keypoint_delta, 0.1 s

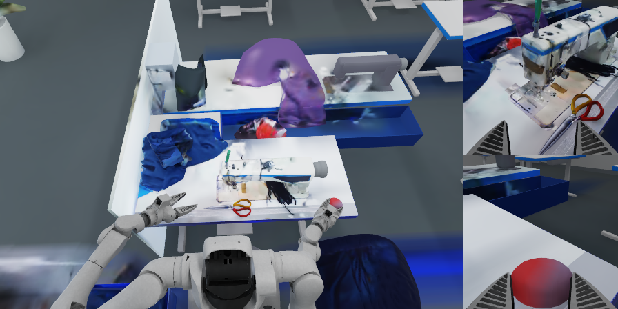R 523 1388 562, 61 43 67, 74 -1 -67, 64. L -228 1189 507, 59 57 57, 71 -4 -71, 75. Camera 1415, -2 84 54, 100 2 0

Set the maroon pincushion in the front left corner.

R490473490520494481464492542 L500500500503499497497500504
